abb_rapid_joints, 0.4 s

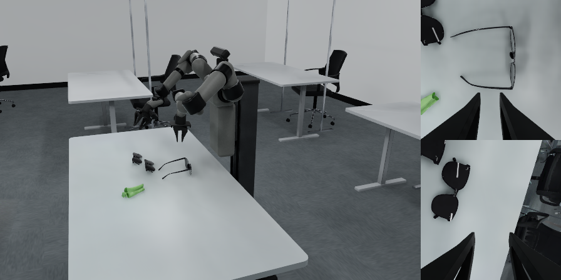R joints -49 96 -72 -129 -15 5 -15, 438 -267 195, 60 26 -76, 72 24 65, 39. L joints -64 30 -82 -136 69 86 16, 261 0 184, 6 -3 -100, -99 11 -6, 22. Torso joints 619. Base. Camera 681 1758 840, -30 -89 -34, -95 32 0
T_ROB_R: MoveAbsJ [-49.3,95.9,-71.7,-128.6,-15.4,4.7,-14.5], vmax, fine, tool0;
T_ROB_R: g_MoveTo 38.6;
T_ROB_L: MoveAbsJ [-63.7,30.4,-81.5,-136.1,69.2,86.4,16.3], vmax, fine, tool0;
T_ROB_L: g_MoveTo 21.8;
Set_torso [618.6];
Set_base [0.0,0.0,0.0];

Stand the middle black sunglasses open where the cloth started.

T_ROB_R: g_MoveTo 38.4;
T_ROB_L: MoveAbsJ [-67.6,29.7,-81.5,-135.4,69.9,85.5,14.3], vmax, fine, tool0;
T_ROB_L: g_MoveTo 22.4;
